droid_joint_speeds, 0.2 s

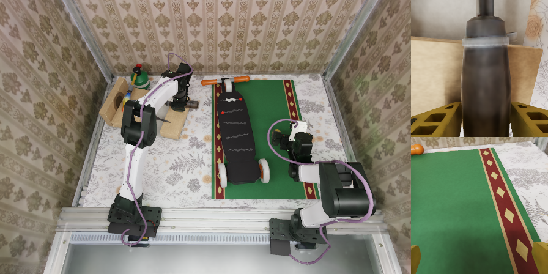R joints 5 89 20 43 5 4, 377 -287 82, 90 -2 -43, -2 -100 -1, 93. L joints -15 134 115 -57 -12 -104, 505 203 67, 29 13 -95, 96 -1 29, 37. Camera -149 -9 938, 48 7 -87, 10 -99 -3

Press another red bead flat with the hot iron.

[0.00, 0.00, 0.00, 0.00, 0.00, 0.00, 0.00, -0.17, -0.18, -0.06, -0.07, 0.03, 0.06, 1.00]
